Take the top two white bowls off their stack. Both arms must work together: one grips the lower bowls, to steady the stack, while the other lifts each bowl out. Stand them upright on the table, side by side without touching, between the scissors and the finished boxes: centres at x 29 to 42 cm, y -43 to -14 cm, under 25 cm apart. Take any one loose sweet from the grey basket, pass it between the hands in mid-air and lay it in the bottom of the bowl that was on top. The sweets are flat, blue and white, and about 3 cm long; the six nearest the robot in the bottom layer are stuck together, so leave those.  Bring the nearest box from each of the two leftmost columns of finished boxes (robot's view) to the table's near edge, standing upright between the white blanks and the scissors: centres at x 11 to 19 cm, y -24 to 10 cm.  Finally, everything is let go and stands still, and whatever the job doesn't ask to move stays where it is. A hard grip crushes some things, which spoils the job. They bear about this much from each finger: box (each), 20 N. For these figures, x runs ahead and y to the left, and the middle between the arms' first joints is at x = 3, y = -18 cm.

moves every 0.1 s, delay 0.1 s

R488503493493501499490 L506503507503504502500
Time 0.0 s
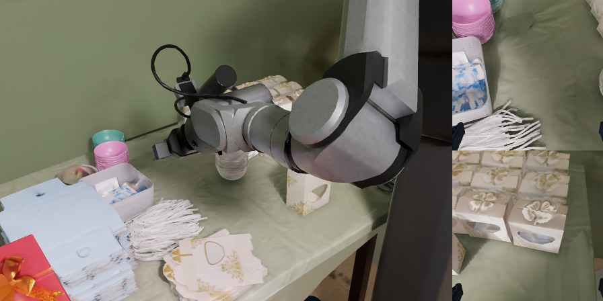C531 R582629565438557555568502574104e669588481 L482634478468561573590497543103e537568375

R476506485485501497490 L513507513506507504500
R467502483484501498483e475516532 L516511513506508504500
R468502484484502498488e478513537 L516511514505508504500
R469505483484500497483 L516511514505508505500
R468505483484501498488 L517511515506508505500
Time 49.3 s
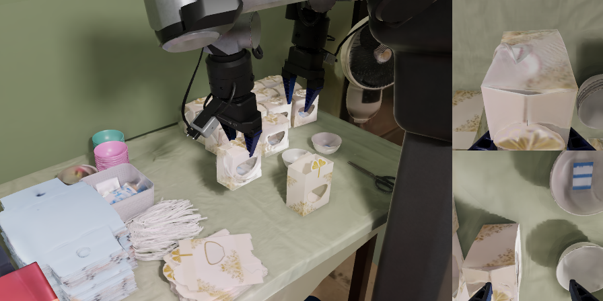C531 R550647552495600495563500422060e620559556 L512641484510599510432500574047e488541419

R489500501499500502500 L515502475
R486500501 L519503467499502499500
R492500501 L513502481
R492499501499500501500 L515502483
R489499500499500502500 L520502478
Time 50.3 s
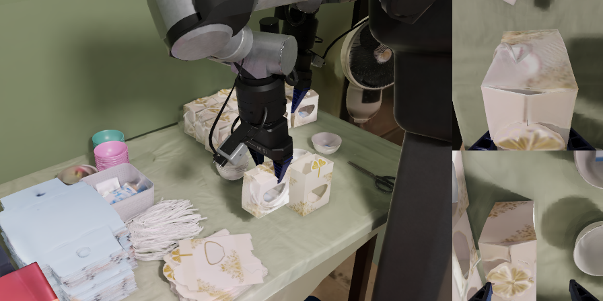C531 R541648552491599492563499422060e613559553 L527644462509599510435499576047e491539406

R493502502 L516505484
R495501502500500501505 L510510490
R494501501500500501505 L506515494
R494502500 L506515494
R494501501 L505512495
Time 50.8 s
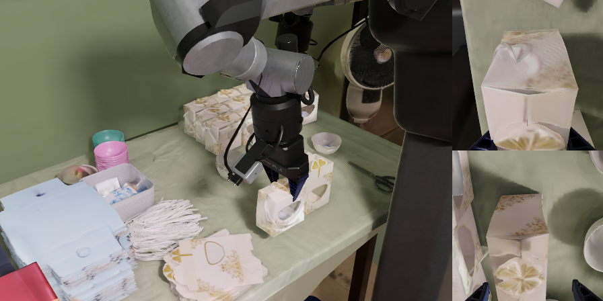C531 R538649552491599492563499422064e610560550 L533650455510599509436500577047e493543402

R496500501 L504510496
R496500501 L504508497
R496500500 L503507498
R497500500 L503506498
R497500501 L503506498
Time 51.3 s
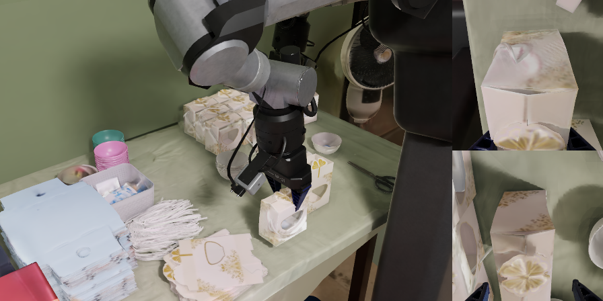C531 R537650552491599492562499422064e608560549 L534654454510599509436500577047e494546402

R497500501 L503506499
R497500501 L503505499
R498499500 L502503499
R498499500 L502502499
R498499500
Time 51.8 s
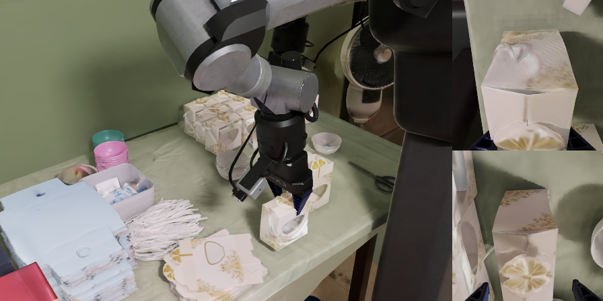C531 R536650552491599492563499422064e607560548 L535656453510599509436500577047e495548402

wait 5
R497511499499500502500 L501507501
R494521497498500503500 L501514501
R498526496 L500513500
R498523497498501501500 L499509499
R499516498 L500504500
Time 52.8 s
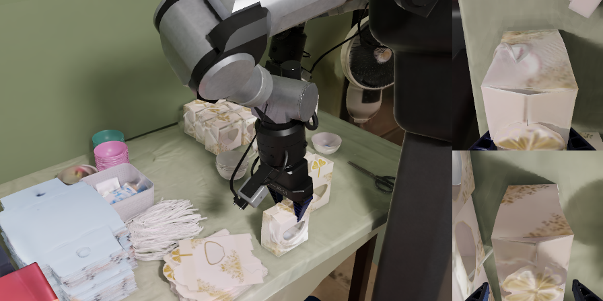C531 R533657551487599490563501423064e604562545 L535661453511599509435500576047e496551402

R502511500
R501505499
R501502499
R501501499500500500495 L500500499500501500521
R501501499500500500495 L500500499500501500521
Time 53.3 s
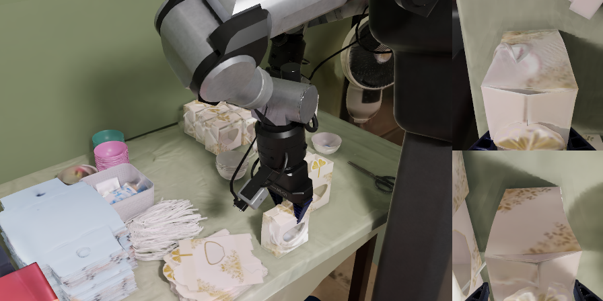C531 R533661551486598489563500422063e602564542 L535661453511599509436500577051e496552402

R501502500500500500492 L500500500500500500512
R502502501500500499492
R502501500500500499492
R499499499500500500492
R500500500500500500492
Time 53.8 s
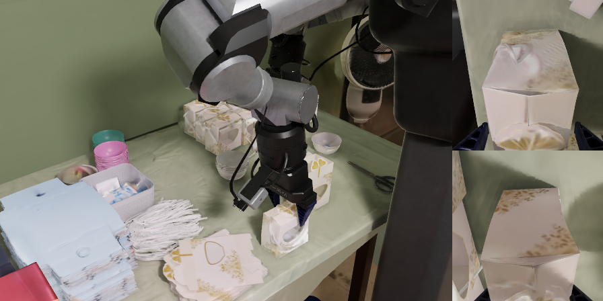C531 R533661551487599489563500422051e602564541 L535661453511599509436500577067e496552402

R501500501500500500492
R501500501500500500493
R500500501500500500495
R500501499500500500506
R500493499 L499488500
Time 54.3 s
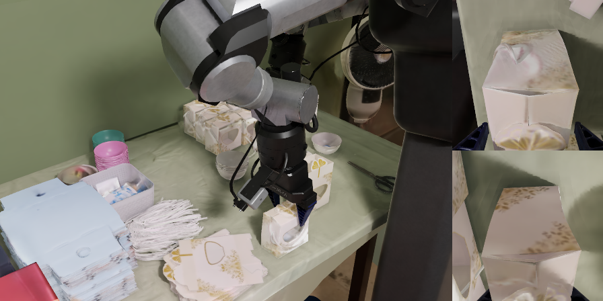C531 R533661551487599489563500422048e602564542 L535661453511599509436500577067e496551402

R500485499 L499477500
R501478500 L498472502
R501474497 L497472502
R501471496 L490471502
R502470496 L484471502
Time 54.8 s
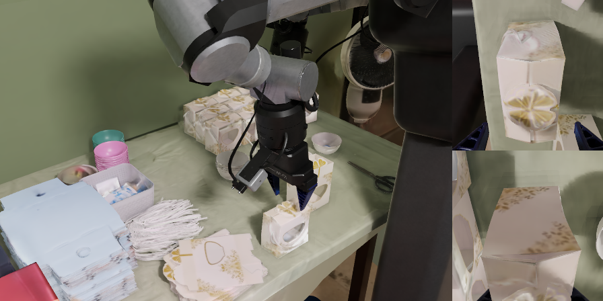C531 R534652550487599489562500421048e607561547 L534650453511599508436501577067e494543400

R500482498 L488483504
R498493500 L496495504
L501499502
hold
hold
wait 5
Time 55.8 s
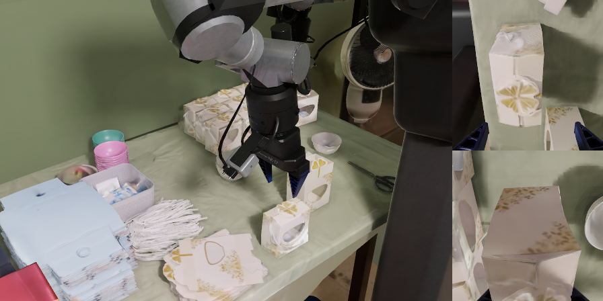C531 R534646549487599489563500422048e610559551 L531644453511599509436500577067e493536399

R509500488
R519500477
R526503470
R517503480
R516502480
R521502476
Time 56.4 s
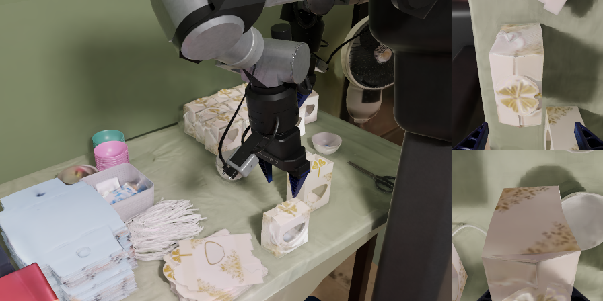C531 R542645540486598490562500422048e619561554 L531644453511599509436500577067e493536399

R526503470
R517503480
R516503481e513511496
R521503476e517513495
R524503469
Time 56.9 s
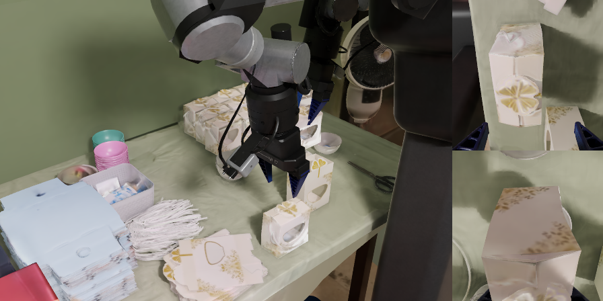C531 R552646529486599490562501422048e627565554 L531644453511599509436500577067e493536399

R516502481
R516504480
R520504476
R526505468
R517504480
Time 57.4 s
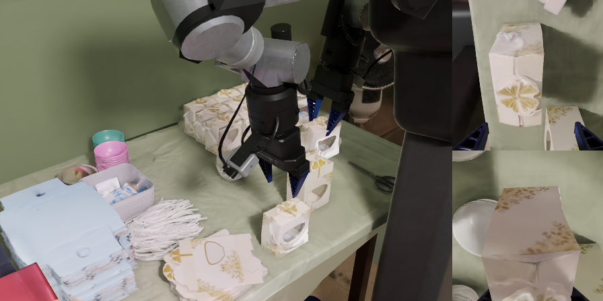C531 R561647517486598490562501422048e634569553 L531644453511599509436500577067e493536399

R516504480e510512491
R520504476e513515488
R523504467
R515503478
R515506478499498500500
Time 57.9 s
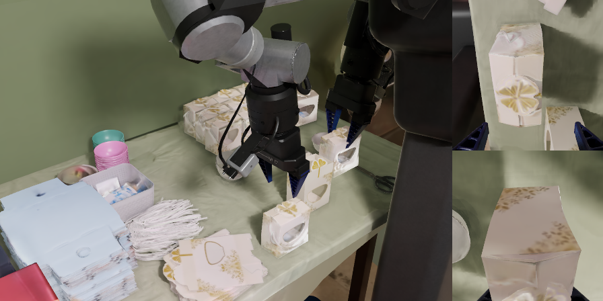C531 R570648506486599490562501422048e640574549 L531644453511599509436500577067e493536399

R518510475
R524512467
R515507479e509513486
R511514482e509513484
R509523482
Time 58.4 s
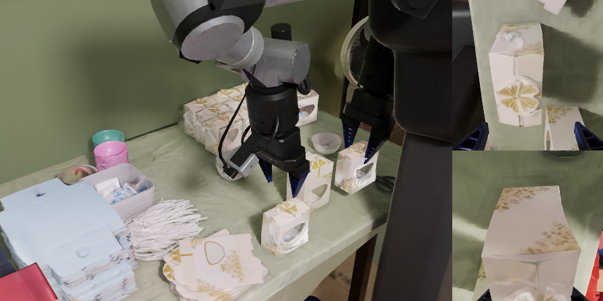C531 R578653496486598490563501422048e644579543 L531644453511599509436500577067e493536399

R512521483
R507514491
R501511497
R501507498
R501503498
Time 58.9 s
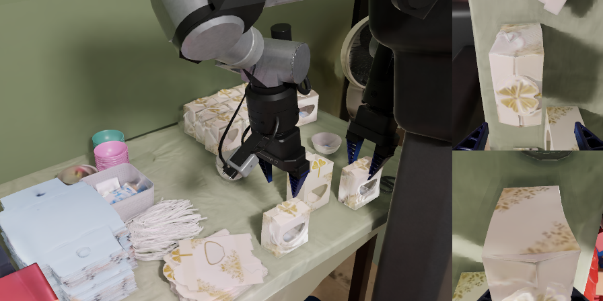C531 R580660491486598489563501422048e646582539 L531644453511599509436500577067e493536399

R501502497500499499521
R501502498500499499521
R501501499500500500512
hold
R502501498
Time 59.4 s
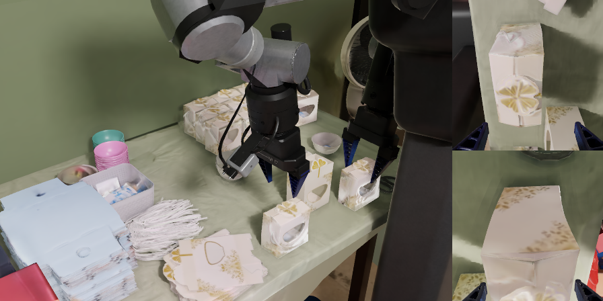C531 R580661491486599490563501423068e646582539 L531644453511599509436500577067e493536399

hold
hold
R503488502498500502500
R506476505496500505500
R507470510495500507500
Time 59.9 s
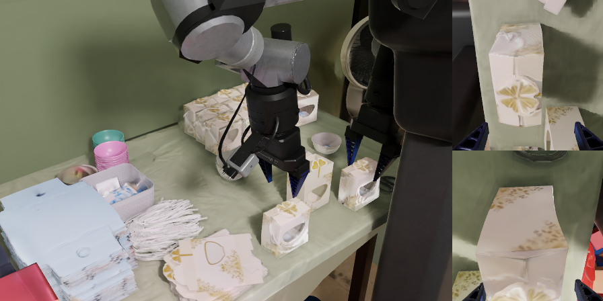C531 R582658491485598487563500423068e649580540 L531644453511599509436500577067e493536399

R508469511494500507500e534481512
R510466518494500508500e541471513
R512463524493500509500
R507478517496500506500
R500494507
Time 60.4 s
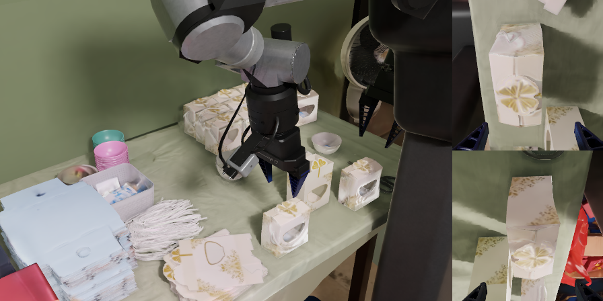C531 R587642499472593476564500423068e667566548 L531644453511599509436500577067e493536399

hold
hold
hold
hold
hold
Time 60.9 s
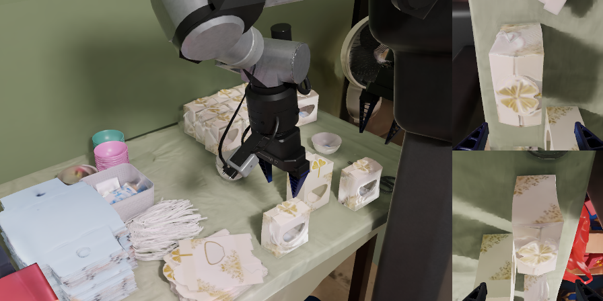C531 R587641500471593476564500423068e668564549 L531644453511599509436500577067e493536399

hold
hold
hold
hold
hold
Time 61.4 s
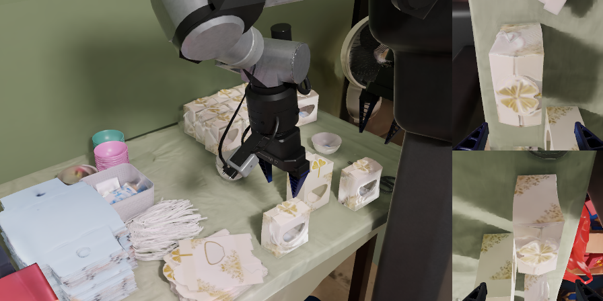C531 R587641500471593476564500423068e668564549 L531644453511599509436500577067e493536399

hold
hold
hold
hold
hold
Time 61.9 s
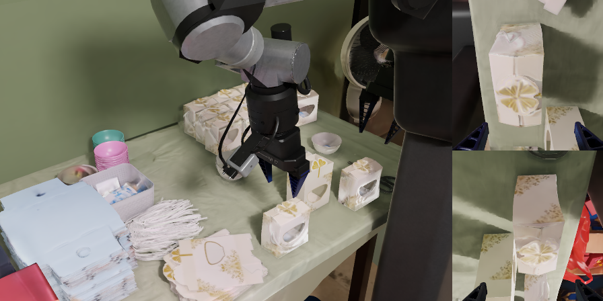C531 R587641500471593476564500423068e668564549 L531644453511599509436500577067e493536399

done
